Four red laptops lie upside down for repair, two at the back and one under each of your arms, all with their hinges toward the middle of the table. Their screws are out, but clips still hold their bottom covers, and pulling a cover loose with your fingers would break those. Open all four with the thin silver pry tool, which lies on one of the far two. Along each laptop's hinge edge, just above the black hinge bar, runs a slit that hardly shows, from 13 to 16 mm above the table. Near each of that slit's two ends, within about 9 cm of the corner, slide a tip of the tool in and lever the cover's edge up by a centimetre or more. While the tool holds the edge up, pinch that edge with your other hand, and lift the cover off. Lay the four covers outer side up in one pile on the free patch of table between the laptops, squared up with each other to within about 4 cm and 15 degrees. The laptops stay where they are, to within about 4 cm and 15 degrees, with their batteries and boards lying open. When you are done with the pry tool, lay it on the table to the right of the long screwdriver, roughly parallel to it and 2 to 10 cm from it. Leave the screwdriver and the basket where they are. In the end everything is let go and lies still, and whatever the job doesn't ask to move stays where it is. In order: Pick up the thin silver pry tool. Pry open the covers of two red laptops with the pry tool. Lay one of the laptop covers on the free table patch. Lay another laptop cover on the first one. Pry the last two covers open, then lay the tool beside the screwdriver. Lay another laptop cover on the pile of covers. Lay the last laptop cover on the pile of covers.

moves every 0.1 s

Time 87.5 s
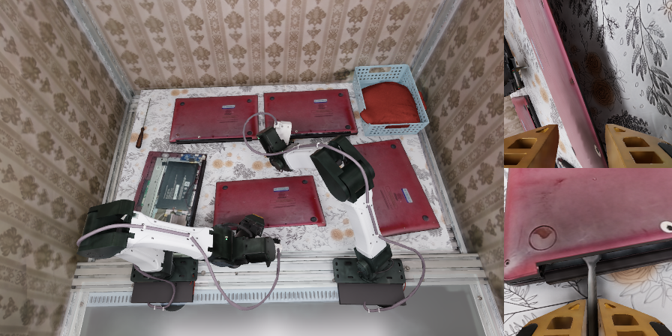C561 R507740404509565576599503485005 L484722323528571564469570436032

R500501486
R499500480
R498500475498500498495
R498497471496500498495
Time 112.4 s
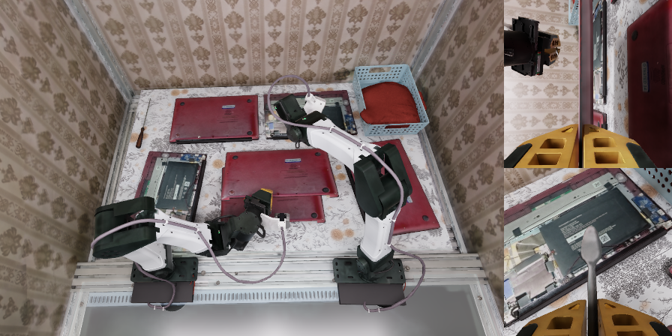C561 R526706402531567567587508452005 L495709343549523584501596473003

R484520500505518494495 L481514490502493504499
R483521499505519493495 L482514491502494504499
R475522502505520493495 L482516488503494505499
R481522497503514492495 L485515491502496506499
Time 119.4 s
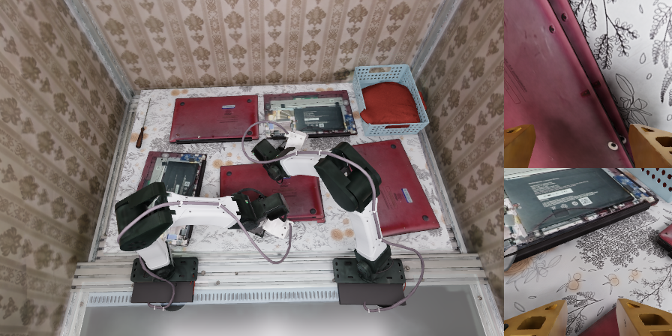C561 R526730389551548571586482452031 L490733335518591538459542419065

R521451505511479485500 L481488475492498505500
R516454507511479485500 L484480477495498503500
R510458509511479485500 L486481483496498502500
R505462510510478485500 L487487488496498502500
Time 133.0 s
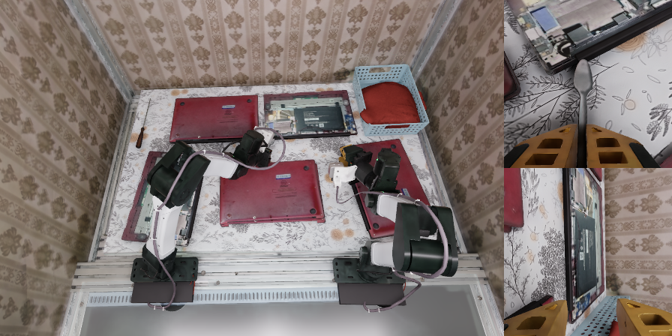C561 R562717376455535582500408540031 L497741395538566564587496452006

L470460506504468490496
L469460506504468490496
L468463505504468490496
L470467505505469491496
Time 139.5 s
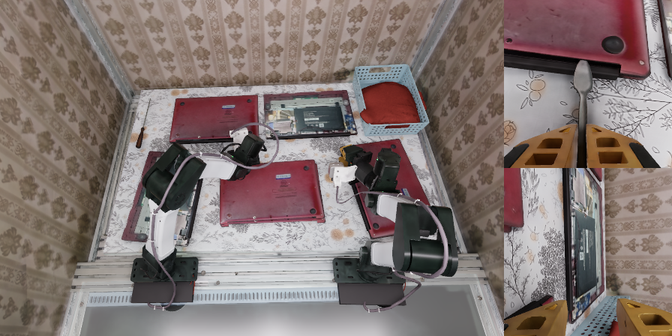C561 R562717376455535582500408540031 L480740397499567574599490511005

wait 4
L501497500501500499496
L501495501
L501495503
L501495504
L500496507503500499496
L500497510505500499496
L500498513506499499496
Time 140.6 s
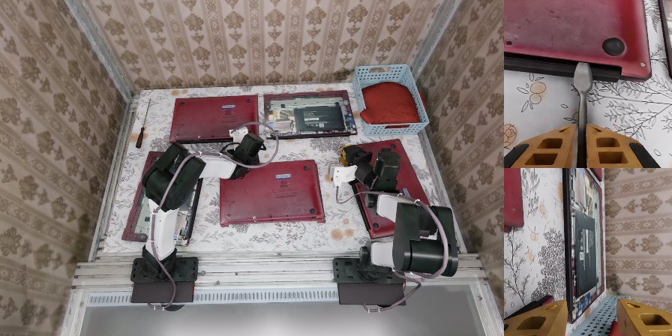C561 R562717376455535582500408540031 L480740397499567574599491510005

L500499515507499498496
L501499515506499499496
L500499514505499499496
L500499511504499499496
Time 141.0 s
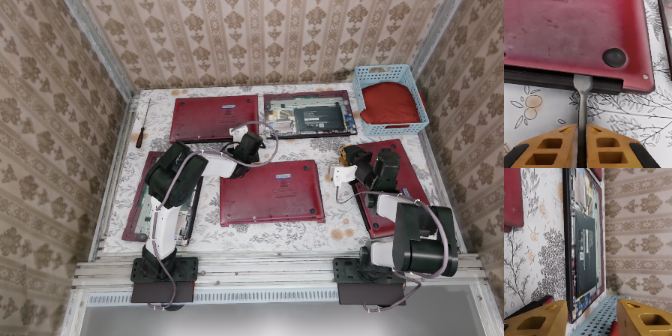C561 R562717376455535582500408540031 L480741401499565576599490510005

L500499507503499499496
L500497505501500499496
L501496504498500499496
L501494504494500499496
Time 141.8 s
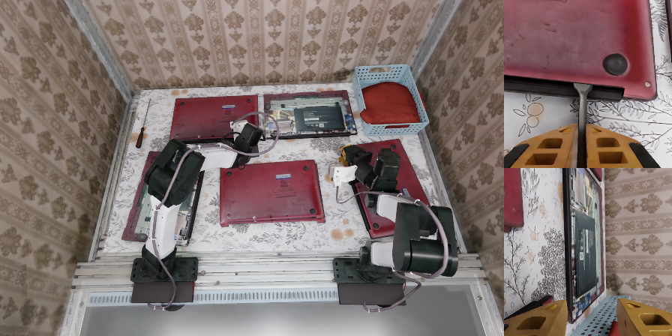C561 R562717376455535582500408540031 L479739402498574567599493510005

L501491501491499496496
L501491501494498496496
L501490502497498497496
L501489502499497498496
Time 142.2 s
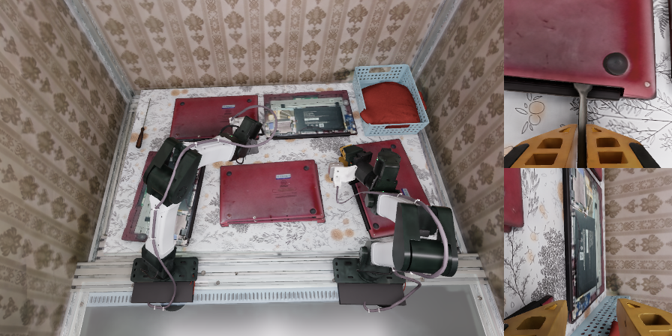C561 R562717376455535582500408540031 L479737402500579561599493510005

L501489502501497498496
L501490502501497498496
L501491502502497498496
L501491502502497498496
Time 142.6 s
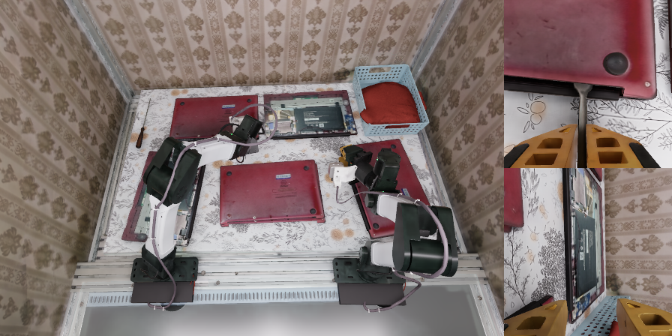C561 R562717376455535582500408540031 L479737402499580560599493510005

L501492502502498497496
L501492502502498497496
L501492502502498498496
L501492502502498498496
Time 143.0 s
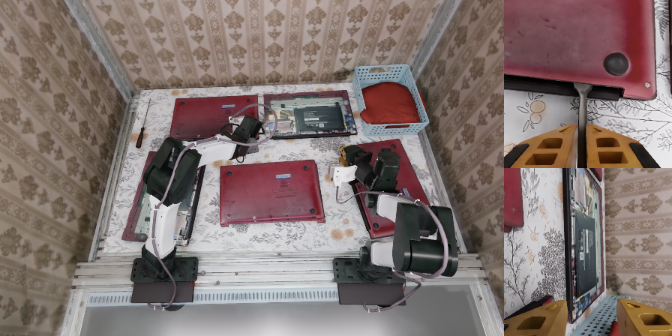C561 R562717376455535582500408540031 L480736402499580560599492512005

L501493502
L500493502
L500493502
L500493502
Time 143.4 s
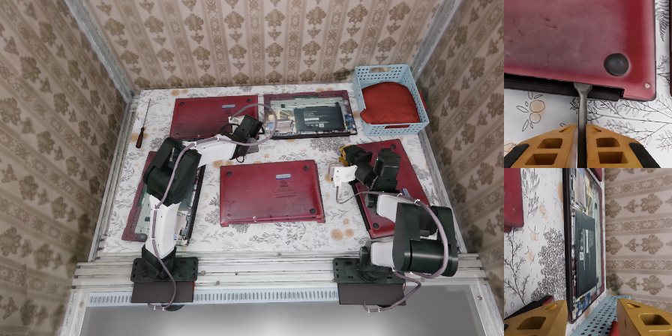C561 R562717376455535582500408540031 L480736402499580560599491513005

L500493502
L500493502
L500493502
L500494502
L500494502
L500494502
L500495502
L500496502
L500497502
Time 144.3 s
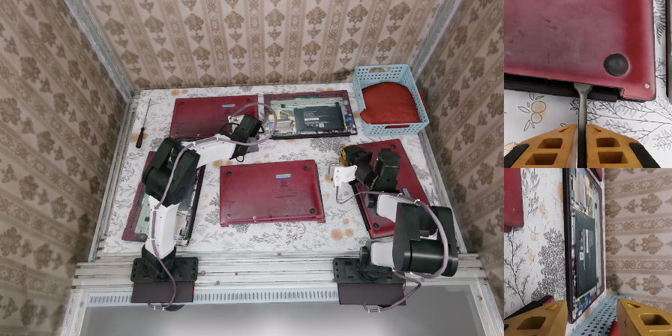C561 R562717376455535582500408540031 L480735402500579561599491513005

hold
hold
L501503501
L500506499
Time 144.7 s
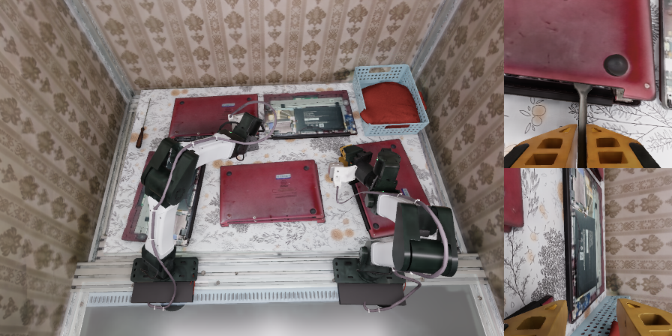C561 R562717376455535582500408540031 L480733403500578562599490513005

L500507499
L500507499
L500509498501500501496
L500511498503500501496
L500515497504500501496
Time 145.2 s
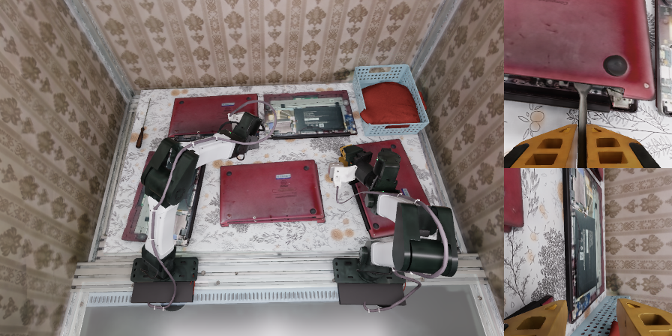C561 R562717376455535582500408540031 L480733404500576565598489513005

L500521494505501502496
L501524492505502502496
L502524493506502502496
L505523493507503502496
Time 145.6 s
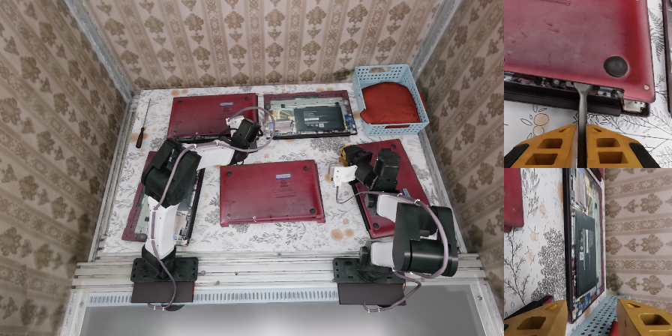C561 R562717376455535582500408540031 L479736404499571570598488514005

L506524494507503502496
L505525493505503503496
L504526493503503503496
L503527492501503504496
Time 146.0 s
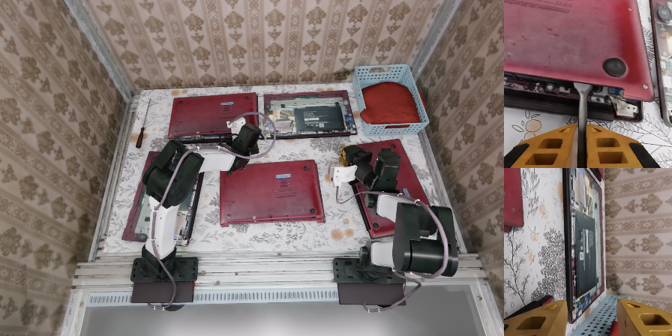C561 R562717376455535582500408540031 L480736405499564577598485513005

L502528490498503504496
L501527488497503505496
L501527485496503505496
L501527480495503505496
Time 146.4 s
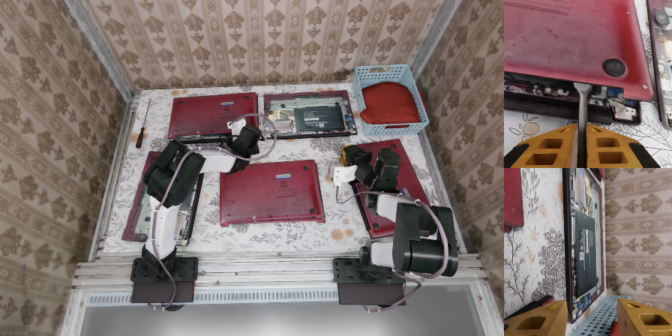C561 R562717376455535582500408540031 L480736406499562578598484513005

L502526476495503505496
L502523473495503504496
L503519471496503503496
L504512470496503502496
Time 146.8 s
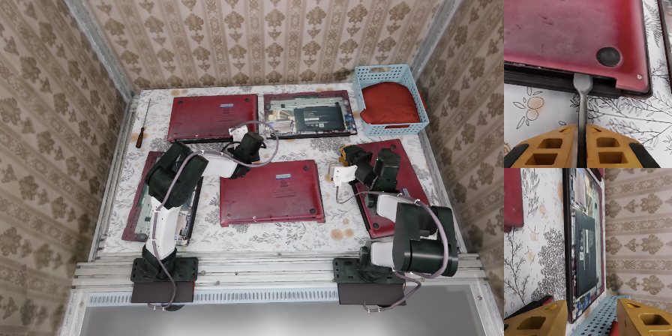C561 R562717376455535582500408540031 L480740400498565576599489512005

L504504471496502500496
L499493474496501500496
L493489474494501500496
L477491477492502502496
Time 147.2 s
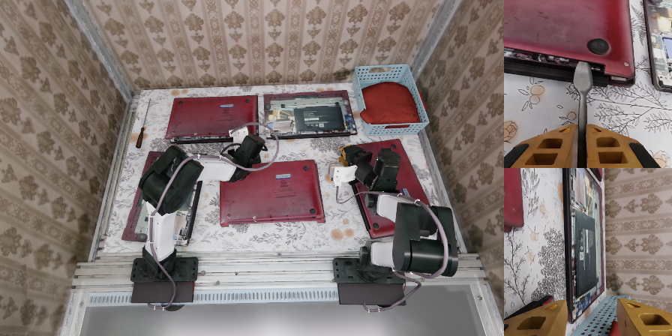C561 R562717376455535582500408540031 L481734396500564577598487511005

L466493480491503503496
L468501482491504503496
L462508488491504503496
L459513490490505504496
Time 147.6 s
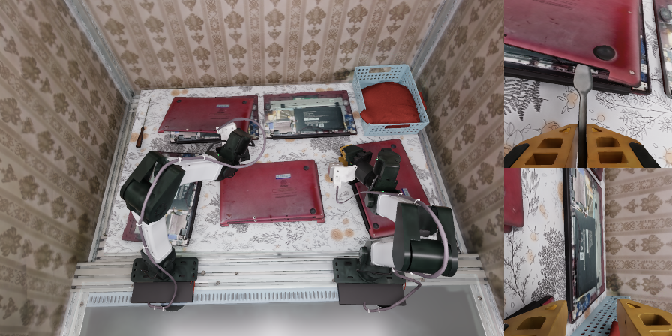C561 R562717376455535582500408540031 L471729395499565576598486513005

L455516490490507503496
L455513491491508502496
L457511492492509502496
L461510494493509501496
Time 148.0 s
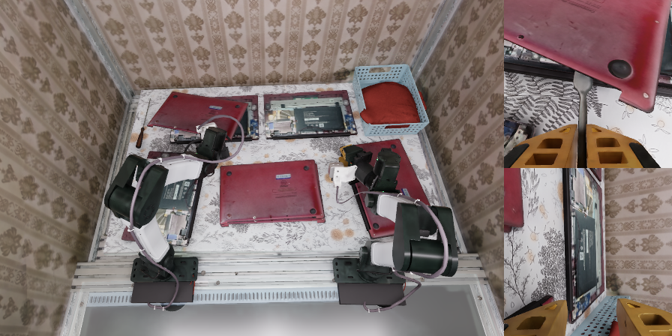C561 R562717376455535582500408540031 L454730395498570572598489514005

L477510493495509500496
L478510493495510500496
L476509493495510499496
L467507496496510498496
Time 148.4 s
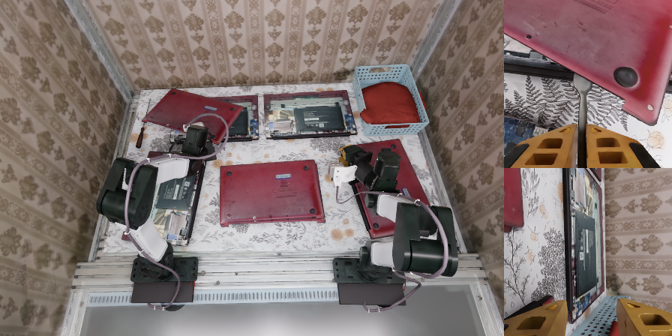C561 R562717376455535582500408540031 L442731395499572569599490512005

L477506495497508498496
L482505494497509498496
L487505494496511498496
L484505494496510498496
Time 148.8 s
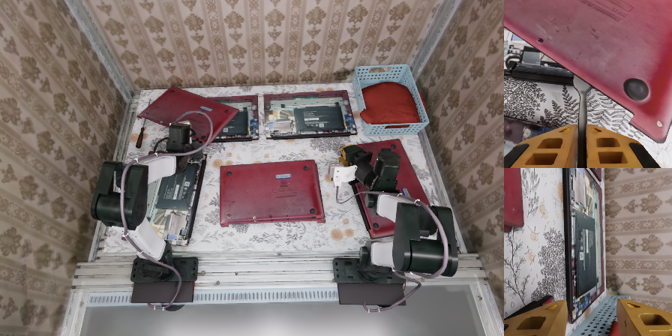C561 R562717376455535582500408540031 L432730396500573569599490511005

L483506494496508498496
L494506493496508498496
L498506493496509498496
L499506493497508498496
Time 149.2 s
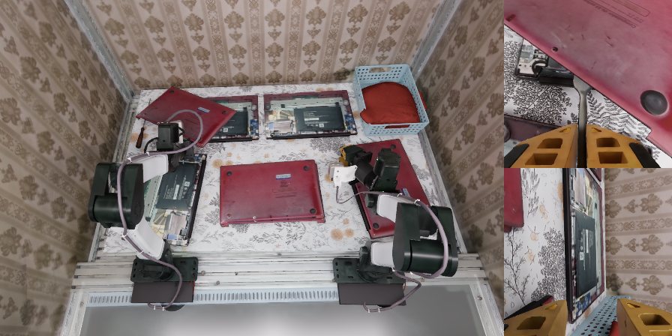C561 R562717376455535582500408540031 L426730396501574568599490509005

L497507493497507497496
L498507494497507497496
L500507494496507497496
L503507494497507497496
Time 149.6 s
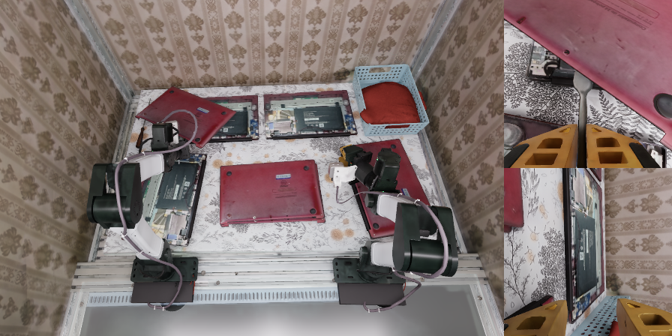C561 R562717376455535582500408540031 L423730396502574567599490508005

L504509494497506497496
L505512494497506497496
L506512494497505497496
L506513494497505498496
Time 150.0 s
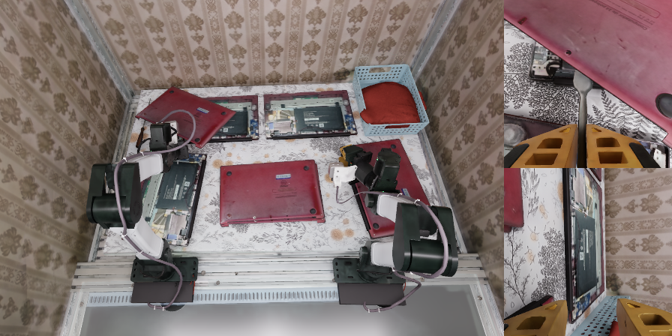C561 R562717376455535582500408540031 L422730396502574567599490507005

L506512494497505498496
L506512494497505498496
L506512494497505497496
L506512494497505497496
L506512494497504497496
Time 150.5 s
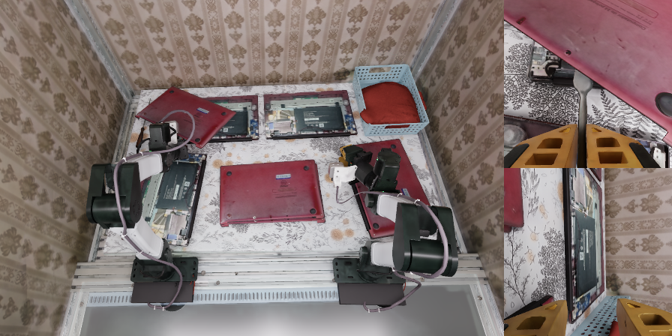C561 R562717376455535582500408540031 L422730396504574567599489506005

L506512495497503498496
L505511495497502499496
L503507497
L502503498
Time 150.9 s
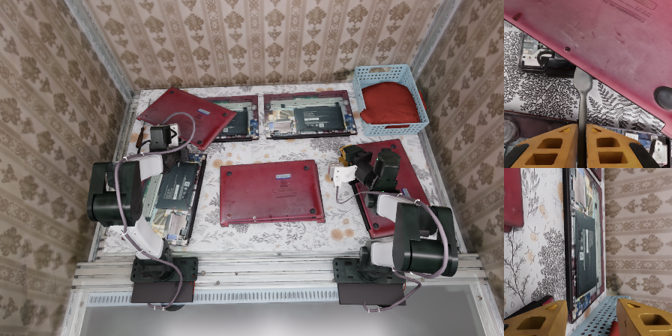C561 R562717376455535582500408540031 L423733395506576565599488504005

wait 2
L505500500
L509500501
L513500501
L517500502
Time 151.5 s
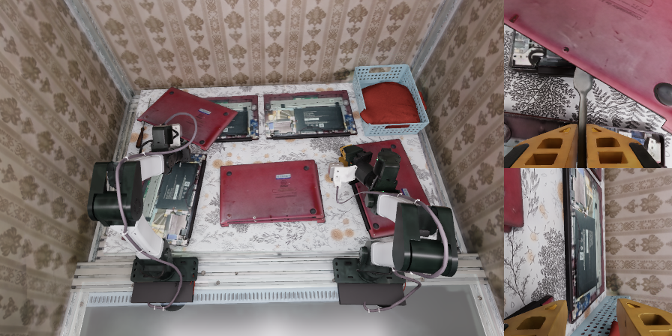C561 R562717376455535582500408540031 L426733395508576565599488502005

L518499503
L516498504500497500496
L515497505501496500496
L515495507501495500496
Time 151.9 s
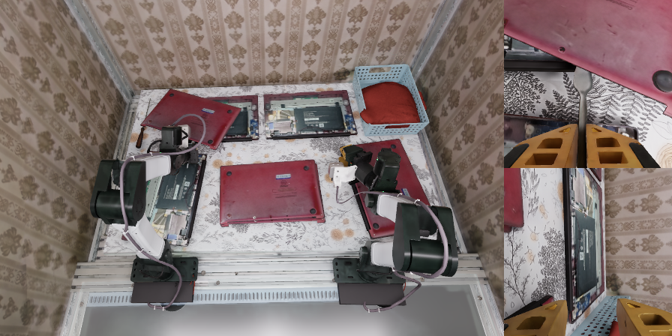C561 R562717376455535582500408540031 L432735394510577563599488499005

L515494508502495500496
L515492510502495500496
L515490511503495500496
L516488513503495500496
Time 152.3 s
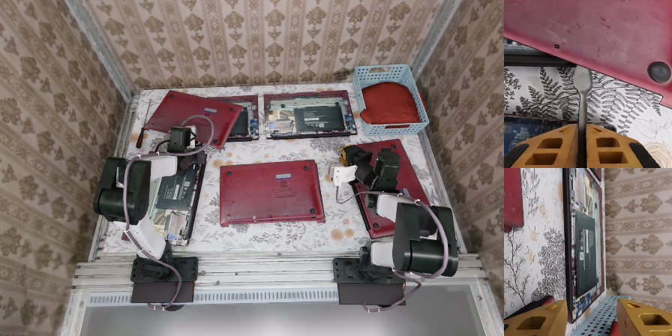C561 R562717376455535582500408540031 L438736393510577563599488500005

L517489512503495500496
L516489512503495500496
L510490510503495500496
L508490510502495501496
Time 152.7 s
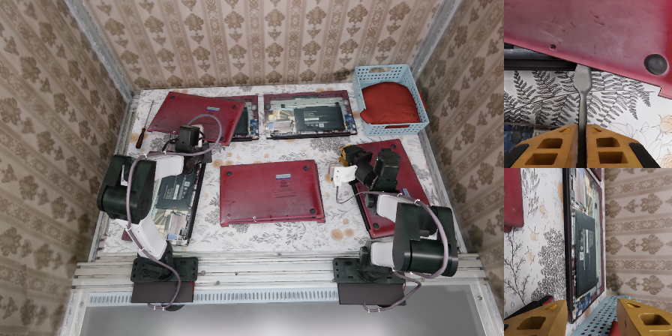C561 R562717376455535582500408540031 L443735394510577563599487499005

L506490510502495501496
L508490510502495501496
L506491509502495501496
L506492508502495501496
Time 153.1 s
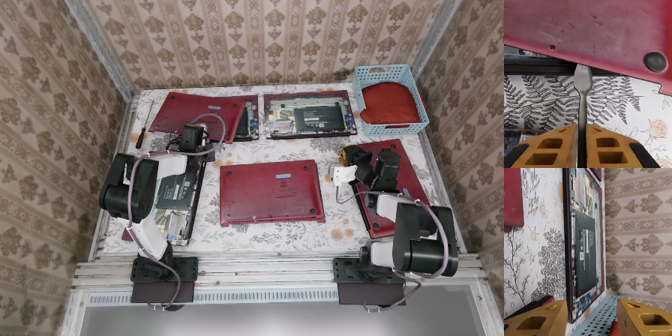C561 R562717376455535582500408540031 L446735395510576564599488500005

L507493507501495501496
L507492508501495500496
L505491508501496500496
L501492507501496501496
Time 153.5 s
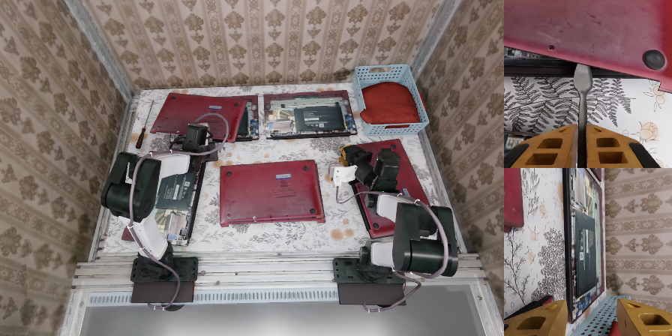C561 R562717376455535582500408540031 L448735395510576564599487500005

L499493506501496501496
L499493506501496501496
L499493506501496501496
L499493506501496501496
L498493505501496501496
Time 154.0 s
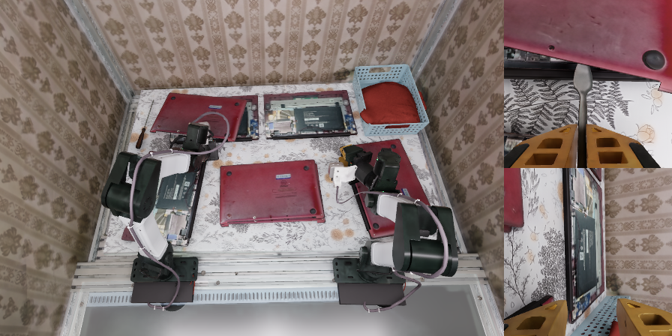C561 R562717376455535582500408540031 L448734396509576565599487501005

L497495504501496501496
L496498502
L497499501
hold
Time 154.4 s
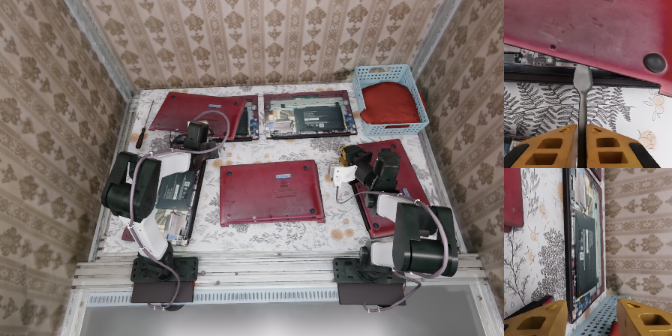C561 R562717376455535582500408540031 L448733397507576565599488504005

hold
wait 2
L500501503501501500496
L499502506503501500496
L498502508505501500496
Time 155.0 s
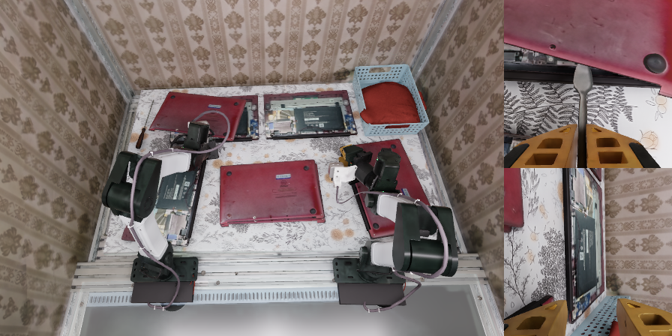C561 R562717376455535582500408540031 L447734397506576565599489504005

L498501511506501500496
L497499513508501500496
L497499511507501500496
L495499511507501500496
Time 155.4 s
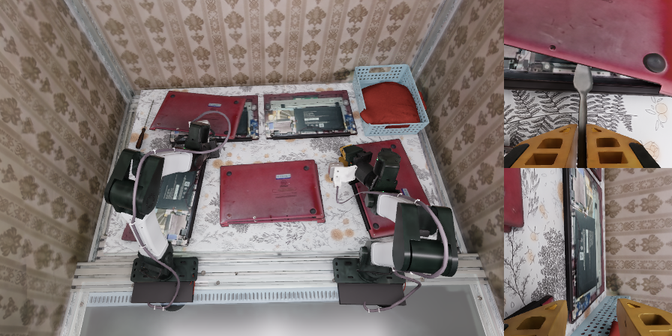C561 R562717376455535582500408540031 L448735399507574567599488504005

L494500511508501500496
L493500509507501501496
L494501506505501501496
L494501502504501501496
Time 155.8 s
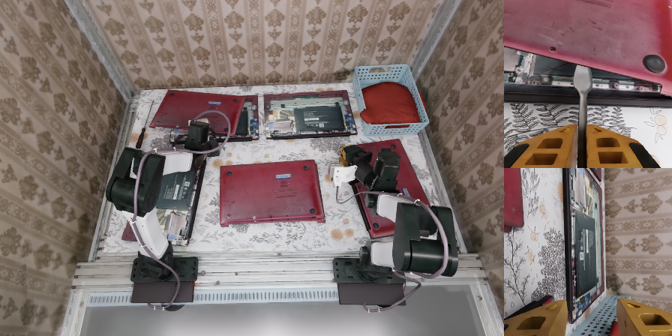C561 R562717376455535582500408540031 L448734402507571570599487503005

L494502501503501501496
L494503500
L493504499
L494504499
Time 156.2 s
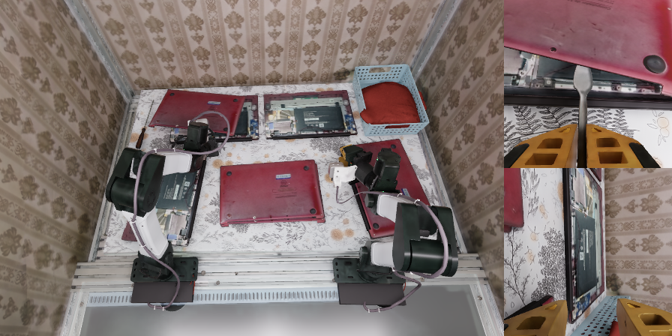C561 R562717376455535582500408540031 L447734402507570571599488503005

L497502499
L500501500
hold
hold
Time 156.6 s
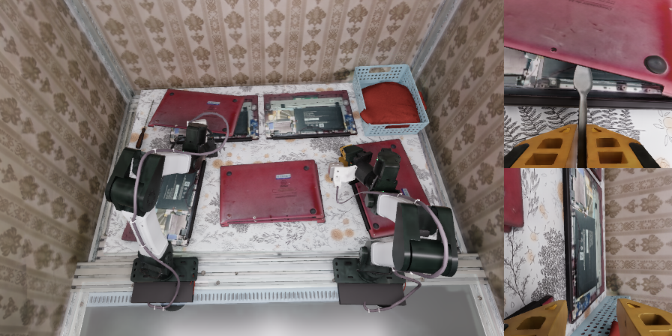C561 R562717376455535582500408540031 L446735402506569572599488502005

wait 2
L505501499
L508501498
L513501498
L518500497
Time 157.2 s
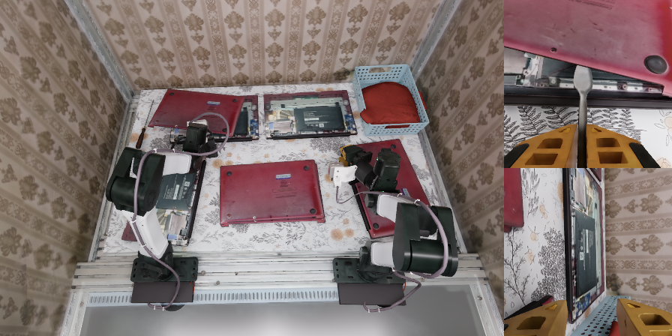C561 R562717376455535582500408540031 L446735402506569572599489502005

L522500497501500499496
L525499497
L525498498
L524497499502499499496
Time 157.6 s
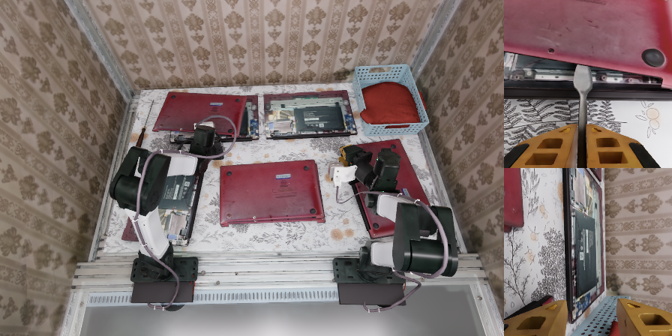C561 R562717376455535582500408540031 L452737400507569572599490501005

L524496500502498499496
L524494501503498498496
L524493503503498498496
L525491504503498498496
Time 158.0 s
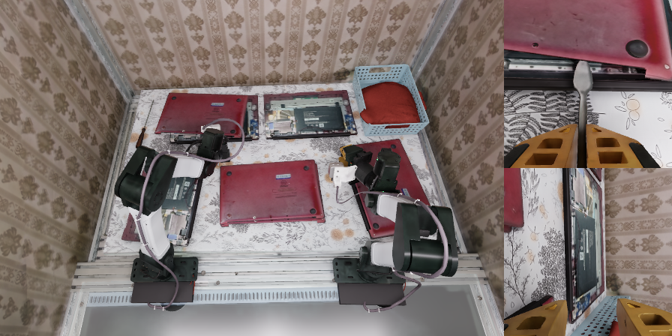C561 R562717376455535582500408540031 L458738399506569572600490500005

L525491504503498498496
L524492503503498498496
L519492503502498498496
L517492504502498498496
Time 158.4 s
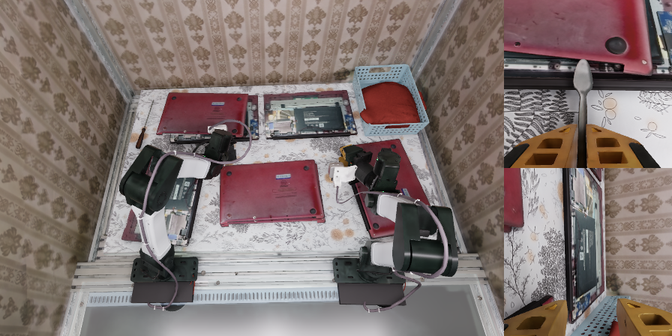C561 R562717376455535582500408540031 L463738399507568573600490500005

L515492504502498498496
L515494503502498498496
L514496501
L515496501
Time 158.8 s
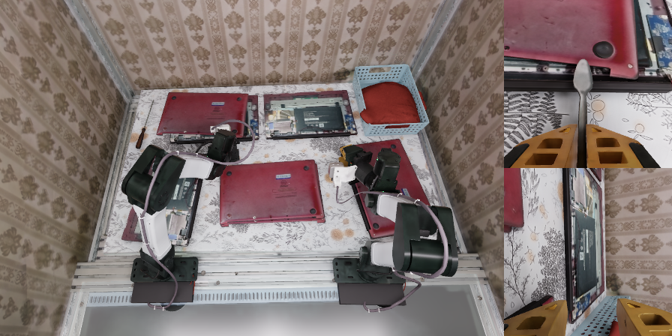C561 R562717376455535582500408540031 L465737399507567574599489500005

L515494502
L514494503
L511494502
L508496501
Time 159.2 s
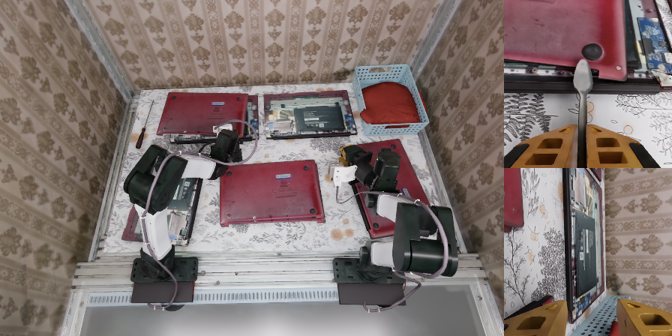C561 R562717376455535582500408540031 L467737399508566575599489500005

L506497501
L506497501
L507497501
L507497501
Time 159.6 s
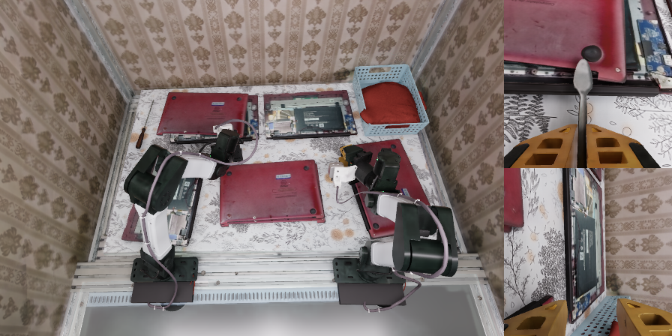C561 R562717376455535582500408540031 L468736400508565575599488500005

L505498500
L502500498
L498503497
L498504497
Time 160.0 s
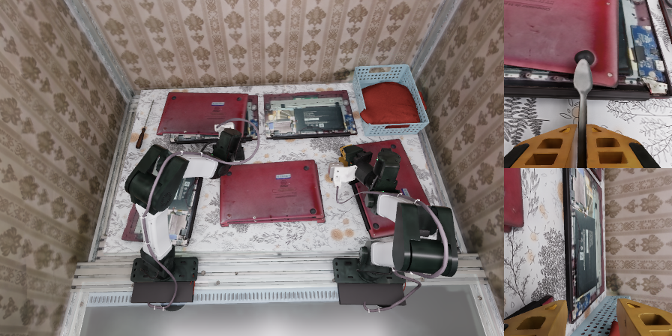C561 R562717376455535582500408540031 L469736400507565576599488501005

L499502498
hold
hold
hold
